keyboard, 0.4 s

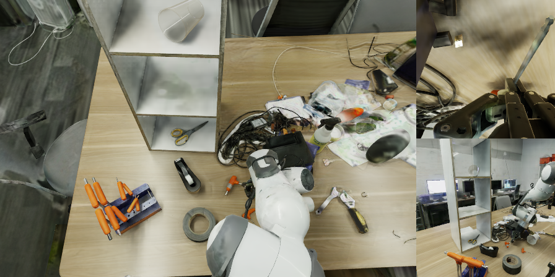R 150 1114 360, -44 87 23, -46 0 -89, 5. Camera 1155, 0 89 46, 100 0 0

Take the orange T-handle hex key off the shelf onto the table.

> x5
